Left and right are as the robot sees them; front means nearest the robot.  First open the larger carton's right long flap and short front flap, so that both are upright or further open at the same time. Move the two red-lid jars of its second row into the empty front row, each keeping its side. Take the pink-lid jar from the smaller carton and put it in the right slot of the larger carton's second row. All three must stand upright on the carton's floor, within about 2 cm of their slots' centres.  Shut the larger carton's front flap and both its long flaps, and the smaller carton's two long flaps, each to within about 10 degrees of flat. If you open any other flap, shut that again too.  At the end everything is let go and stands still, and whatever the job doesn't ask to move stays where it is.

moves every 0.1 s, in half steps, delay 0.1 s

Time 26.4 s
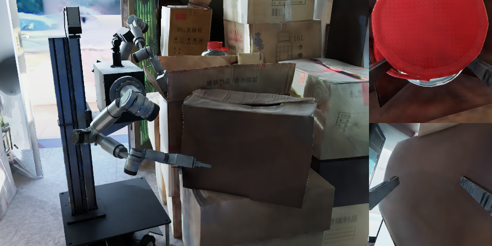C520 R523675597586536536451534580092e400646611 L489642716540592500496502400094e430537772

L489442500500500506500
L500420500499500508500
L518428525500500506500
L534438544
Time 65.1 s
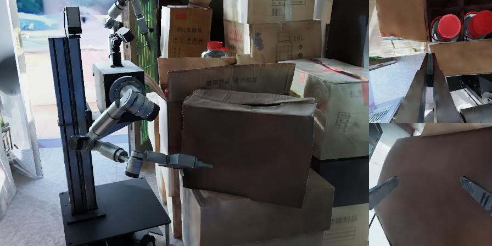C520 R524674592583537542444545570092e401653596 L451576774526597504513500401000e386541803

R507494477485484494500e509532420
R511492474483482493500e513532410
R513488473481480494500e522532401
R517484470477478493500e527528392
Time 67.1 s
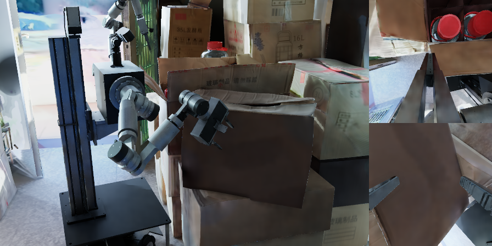C520 R544629582548571552457570444092e469617503 L451576774526597504513500401000e386541803

R499440545468472493500e589386500
R495444548468474493500e584384511
R490448550469474491500e575388522
R482456553469476491500e568392535
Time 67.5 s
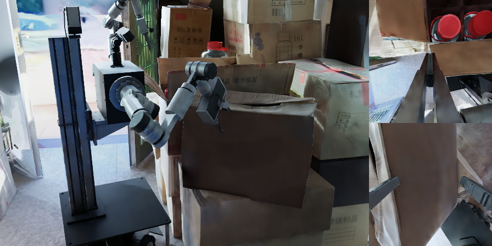C520 R543619591543578544472558424092e484596504 L451576774526597504513500401000e386541803

R480462554470478494500e560394542
R478464554471476492500e555398551
R474470552471478492500e548406557
R473474549473480493500e540414560
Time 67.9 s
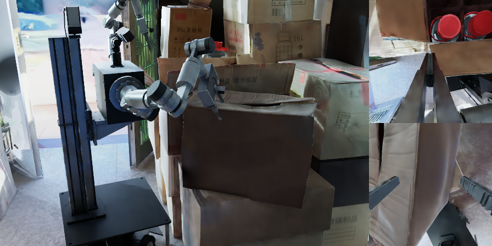C520 R538611602542584534489541410092e496575514 L451576774526597504513500401000e386541803

R472480547474480494500e533422561
R471484544476482495500e528430563
R471488540478484495500e522438561
R470492535480486496500e517446559
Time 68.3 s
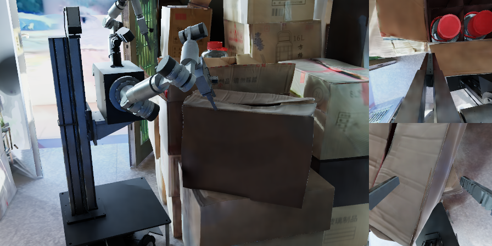C520 R531607612542588523504523403092e502559528 L451576774526597504513500401000e386541803

R474494531482488497500e512454555
R478496528484490498500e508460549
R480498522488492497500e507468542
R482498517490492498500e505478530
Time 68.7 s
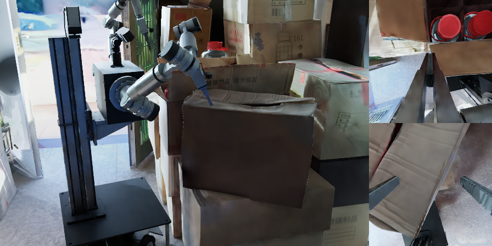C520 R527606617542589516511513401092e504551537 L451576774526597504513500401000e386541803

R488500512492494499500e503484523
R493500506e501490513
Re500496504
hold
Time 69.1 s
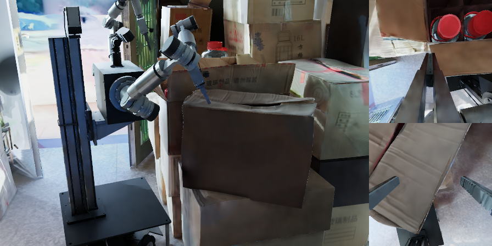C520 R525606618542590515513510401092e504549541 L451576774526597504513500401000e386541803

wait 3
R500498511501502503500e498490510
R500490537504510506500e490472530
R502480564509520510500e479448556
R512470585513530510500e465434574
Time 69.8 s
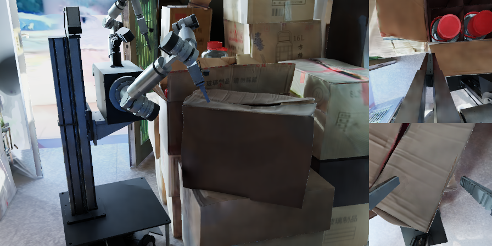C520 R525604626539591515505514401092e501543547 L451576774526597504513500401000e386541803

R527458596517538505500e451430588
R540448597520540498500e439434590
R550442588521538491500e436444586
R544444570518530488500e444462568
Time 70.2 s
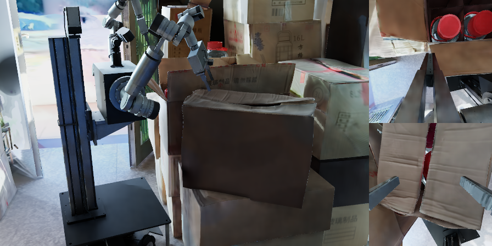C520 R534593646543589517476529407092e492531562 L451576774526597504513500401000e386541803

R529462540511518489500e465478542
R510484517504506495500e487492516
R501496503
hold
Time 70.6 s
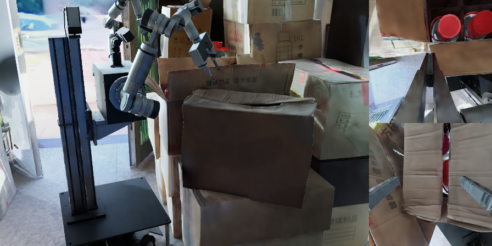C520 R537588651549586518470535411092e486527570 L451576774526597504513500401000e386541803

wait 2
R511528509
R521558517
R524566521
R524564521500502500500
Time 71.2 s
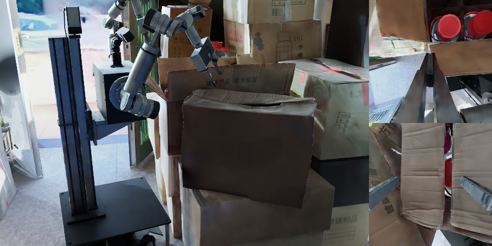C520 R541597654549585518470536412092e489528572 L451576774526597504513500401000e386541803

R523560518
R523554518
R519542512
R517534507
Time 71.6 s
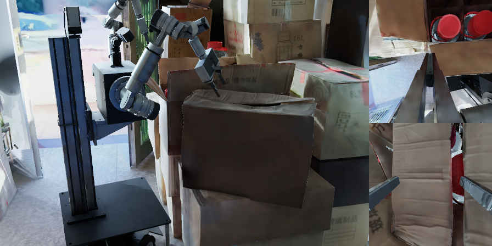C520 R546609658549585517469536412092e494530577 L451576774526597504513500401000e386541803

R517528507502500501500
R517528507504500500500
R513516505522500494500
R511504505538498492500
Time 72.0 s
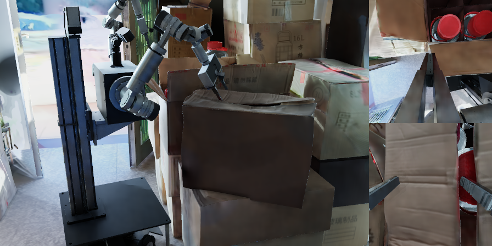C520 R549614660550583524470542415092e496531574 L451576774526597504513500401000e386541803

R511496505545496491500
R513492505548496488500
R508458506531498489500
R504426506512500492500
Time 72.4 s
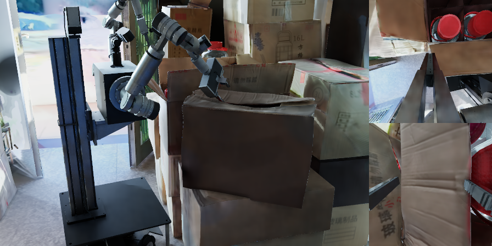C520 R551609660556568548476568431092e493532560 L451576774526597504513500401000e386541803

R507416516504504495500
R509414525499504497500
R513418538497504497500
R515424547
